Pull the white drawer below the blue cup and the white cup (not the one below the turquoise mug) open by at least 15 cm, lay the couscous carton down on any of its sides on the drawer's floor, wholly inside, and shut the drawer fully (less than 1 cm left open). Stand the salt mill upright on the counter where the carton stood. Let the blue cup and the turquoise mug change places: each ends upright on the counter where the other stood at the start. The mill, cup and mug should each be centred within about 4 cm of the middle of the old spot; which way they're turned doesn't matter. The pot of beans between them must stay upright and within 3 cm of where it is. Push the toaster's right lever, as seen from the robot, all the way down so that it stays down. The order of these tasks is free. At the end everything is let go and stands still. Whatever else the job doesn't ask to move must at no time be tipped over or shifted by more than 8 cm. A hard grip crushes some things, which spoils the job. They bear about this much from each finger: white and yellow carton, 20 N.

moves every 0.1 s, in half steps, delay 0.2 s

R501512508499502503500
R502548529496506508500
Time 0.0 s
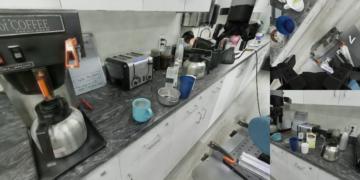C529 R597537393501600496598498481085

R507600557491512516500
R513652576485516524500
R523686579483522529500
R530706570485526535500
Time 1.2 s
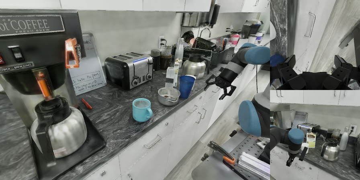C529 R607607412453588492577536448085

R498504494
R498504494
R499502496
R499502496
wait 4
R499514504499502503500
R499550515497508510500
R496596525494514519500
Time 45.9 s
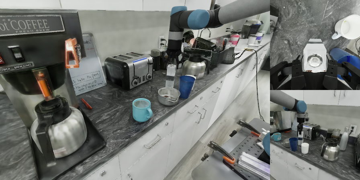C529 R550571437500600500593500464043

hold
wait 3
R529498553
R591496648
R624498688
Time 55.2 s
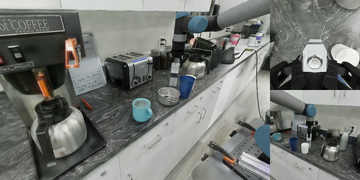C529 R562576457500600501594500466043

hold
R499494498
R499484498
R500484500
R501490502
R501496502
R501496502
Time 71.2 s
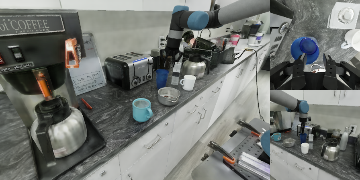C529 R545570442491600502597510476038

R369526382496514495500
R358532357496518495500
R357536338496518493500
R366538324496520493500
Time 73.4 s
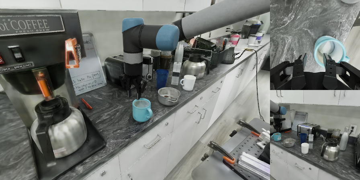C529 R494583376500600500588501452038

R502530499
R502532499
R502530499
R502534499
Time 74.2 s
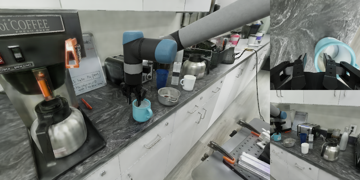C529 R494592376500600501588501452037

R502502499498500501477
R502502499498500501491
R502502499500500500491
R502502499500500500491
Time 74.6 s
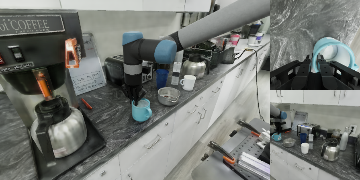C529 R494593376500600500588500452009

hold
hold
hold
hold
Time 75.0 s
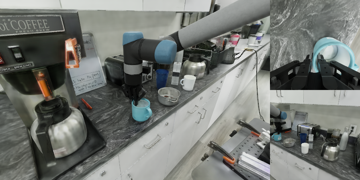C529 R494593376500600500588500452009

R502490499
R504478499
R502468499
R500474500
R498472501
R498468501
R498458501
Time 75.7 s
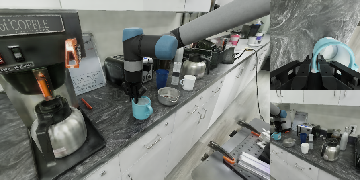C529 R494589375500600500588500452009

R498458501
R498460501
R496460501
R496458501
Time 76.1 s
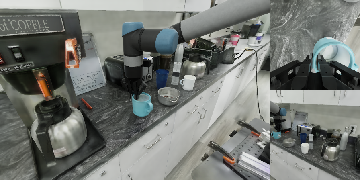C529 R495583375500600500588499452009

R498456501
R498468501
R498482501
R498490501
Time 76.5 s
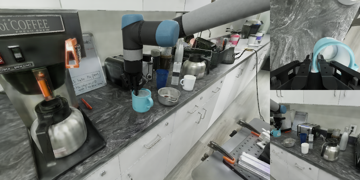C529 R494579375500600500588499452009

R498492501
R498492501
R498492501
R498494501
R500496500
hold
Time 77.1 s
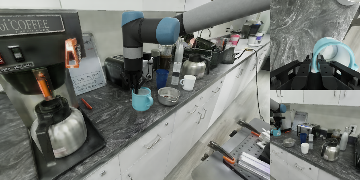C529 R494577375500600500588500452009

hold
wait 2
R512498517
R547494562
R598488619
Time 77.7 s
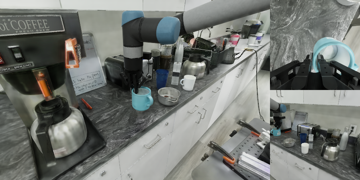C529 R494577376500600500588500452009

R653486661
R691484675
R718486666
R723490643
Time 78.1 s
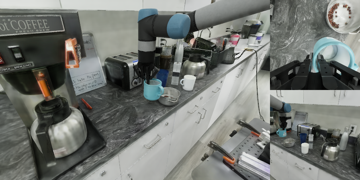C529 R517574401500600500588500452009

R709494610
R670498575
R611500540
R552502516
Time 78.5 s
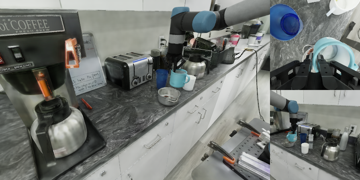C529 R554572423500600500588500452009

R514502504
hold
hold
hold
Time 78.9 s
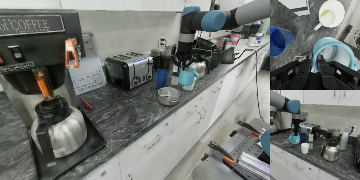C529 R561572425499600500588500452009

R502514499
R502526499
R500536500
R500528500
R500528500
R501530497
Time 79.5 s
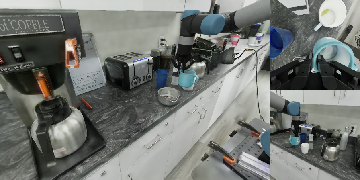C529 R561576425499600500588501452009

R501538497
R501530497
R500530500
R500532500
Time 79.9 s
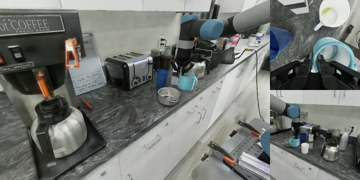C529 R561581425499600500588501452009

R500540500
R501532497
R501532497
R501532497
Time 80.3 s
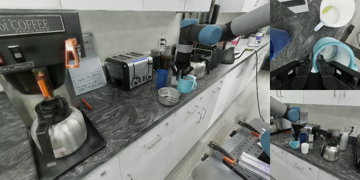C529 R561585425499600500588501452009

R499534498
R499528498
R501524497
R501516497499500498529
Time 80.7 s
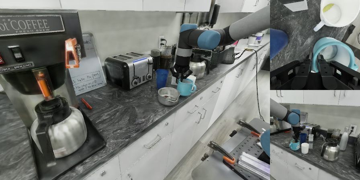C529 R561590425499600500588501452009

R501510497499500498529
R500506500499500498529
R500506500498500501519
R500504500498500501507
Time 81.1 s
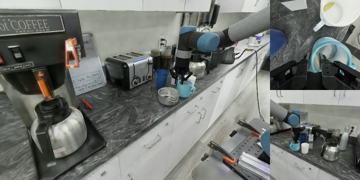C529 R561592425500600500588500452025

hold
hold
hold
hold
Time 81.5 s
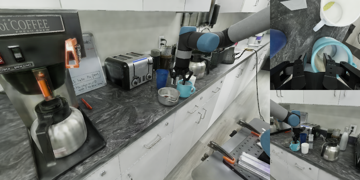C529 R561592425500600500588500452037

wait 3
R500488500
R500476500
R500466500
R500464500
R500466500
R499464503
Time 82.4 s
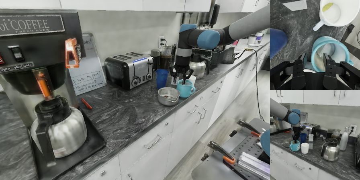C529 R561588424500600499588500452037

R499464503
R499462503
R500462500
R500464500
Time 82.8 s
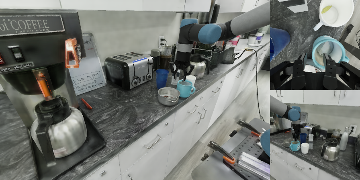C529 R561583425500600499588500452037

R500476500
R500488500
R500494500
R500494500
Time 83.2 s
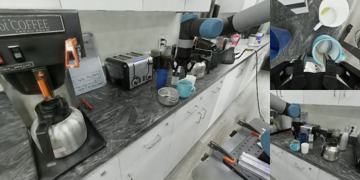C529 R561579425500600499588500452037

hold
hold
hold
hold
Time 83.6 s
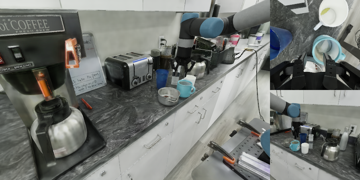C529 R561578425500600500588500452037

R472488535504500505500
R420470599509500514500
R399464624510500518500
R431480583506500513500
R479498524
R498504501
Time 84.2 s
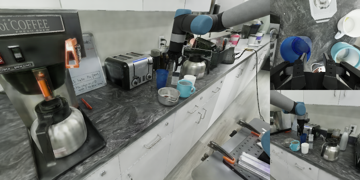C529 R548573441491599505587510453037

R500504500
R499504498
R499506498
hold
hold
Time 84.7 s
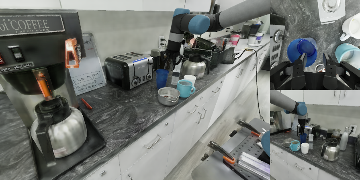C529 R547573441491599505587510453037

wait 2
R500514500
R500524500
R500528500
R499528498
R501530497
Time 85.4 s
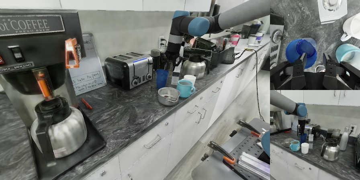C529 R547576441491599505587510453037

R501530497
R500530500
R500530500
R500528500
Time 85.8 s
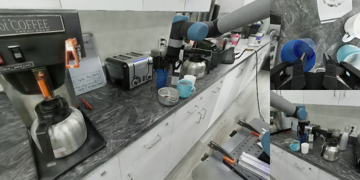C529 R547581441491599505587510453037

R502516499500500500463
R500506500500500500463
R500502500500500500463
R500500500500500500478
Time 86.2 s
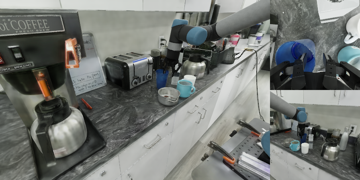C529 R547584441491599505587510453022

R500500500500500500493
R502500499499500498495
R502500499499500498495
R502500499500500500495
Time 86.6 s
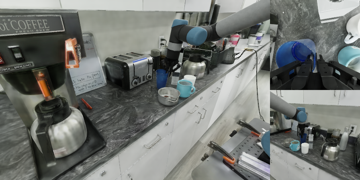C529 R547584441491599505587510453005

hold
hold
hold
hold
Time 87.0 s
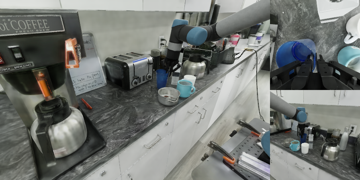C529 R547584441491599505587510453005

R500488500
R500476500
R500466500
R499462503
R499464503
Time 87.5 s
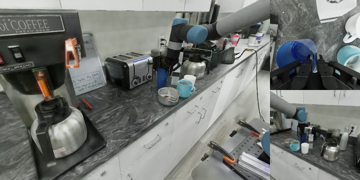C529 R548582441491600504587510453005

R499462504
R499460503
R499456504
R499456503
